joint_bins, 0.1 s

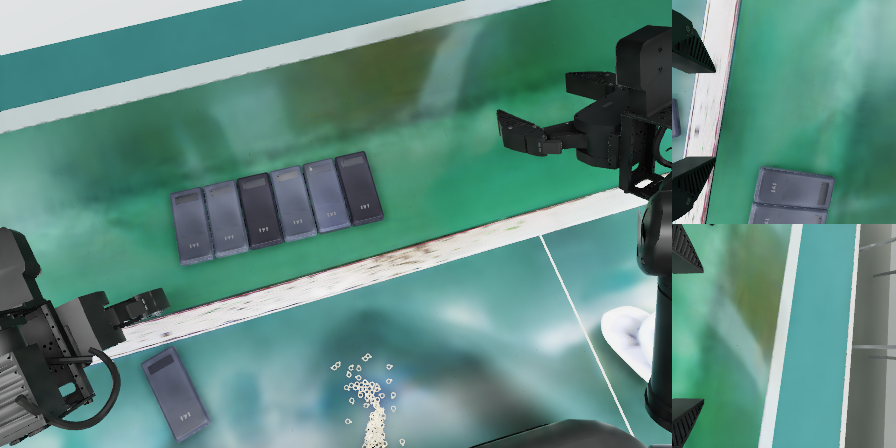R joints 5 -13 -21 -138 12 74 49, 479 -345 122, 77 21 -60, 25 -97 -2, 108. L joints 0 58 -9 -135 135 38 89, 346 227 76, 29 -3 -96, 16 -98 8, 78. Camera 150 12 743, 34 -10 -93, -28 -96 0

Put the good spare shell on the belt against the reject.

128 128 128 128 128 128 128 255 126 136 119 123 132 115 128 172
